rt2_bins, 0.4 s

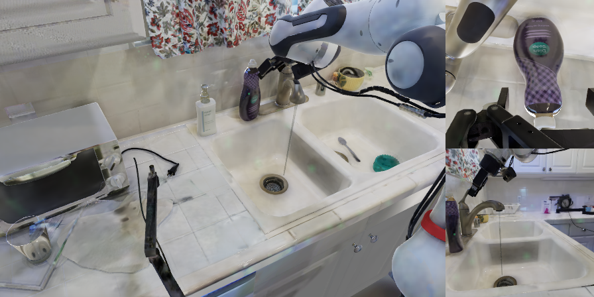R 747 235 429, 47 34 -82, -60 80 -1, 85. Camera -280 407 957, 77 -1 -64, -1 -100 0

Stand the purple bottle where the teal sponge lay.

0 129 128 127 128 128 128 10
